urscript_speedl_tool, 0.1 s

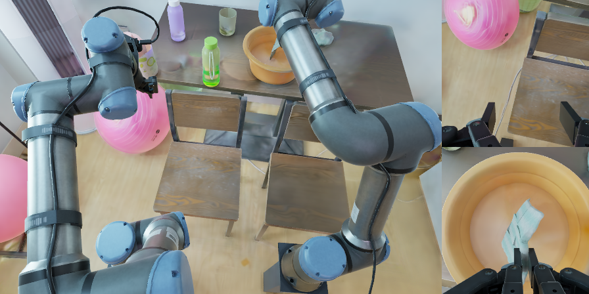R 261 615 896, -2 93 37, 100 0 7, 9. L -237 631 571, -4 94 34, 99 0 11, 67. Camera 1180, 2 85 52, 100 -3 0

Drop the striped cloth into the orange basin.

speedl(in_tool([0.000, 0.000, 0.000, 0.00, 0.00, 0.00]), a=5) # right
rq_move(255) # right
speedl(in_tool([0.000, 0.000, 0.000, 0.00, 0.00, 0.00]), a=5) # left
rq_move(58) # left
